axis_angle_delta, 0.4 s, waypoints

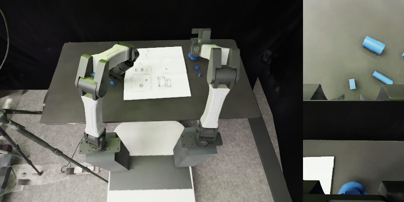R 523 -297 53, 76 -3 -65, -4 -100 0, 30. L 356 178 57, 13 67 -73, 99 -16 3, 30. Camera -192 2 830, 46 -2 -89, -6 -100 -1

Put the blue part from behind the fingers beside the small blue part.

right position: -1.0 -2.8 0.0; rotation: -0.17 -0.98 -0.13 2.1; gripper: 1.7
left position: 0.0 0.0 0.0; gripper: 3.2
